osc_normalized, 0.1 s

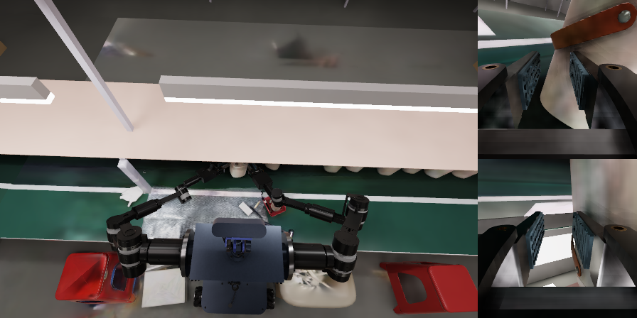R 589 -79 112, 84 42 -35, -39 91 14, 28. L 594 86 117, 62 -75 -23, -69 -66 31, 29. Camera -90 9 1422, 48 0 -88, 3 -100 2

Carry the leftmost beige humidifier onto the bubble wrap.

[-0.027, 0.012, 0.009, 0.005, -0.001, 0.011, 0.30, -0.026, 0.012, 0.005, 0.003, -0.006, -0.007, 0.29]
